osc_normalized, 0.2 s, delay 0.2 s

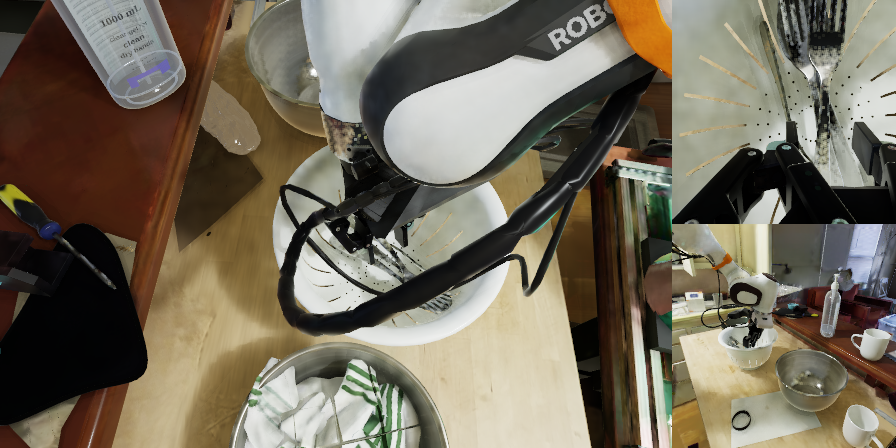R 455 76 89, -22 22 -95, 73 68 -1, 45. Camera 465 303 579, 11 -44 -89, -97 -24 0

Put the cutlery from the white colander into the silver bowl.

[0.002, 0.000, 0.002, 0.000, 0.000, 0.000, -0.04]
